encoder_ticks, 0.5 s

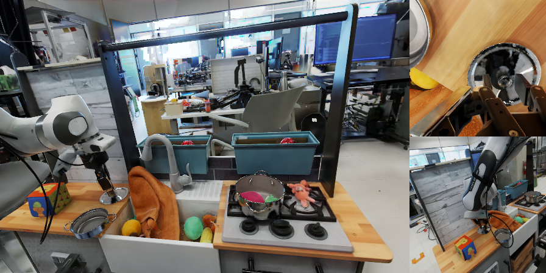R joints 18 71 -12 -71 8 144 60, 713 104 31, 5 -9 -99, 78 62 -2, 36. Camera 188 -371 433, 91 19 -36, 17 -98 -10
2255,2861,1917,1240,2133,3690,2732,36

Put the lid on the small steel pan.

2251,2890,1918,1273,2136,3695,2732,37
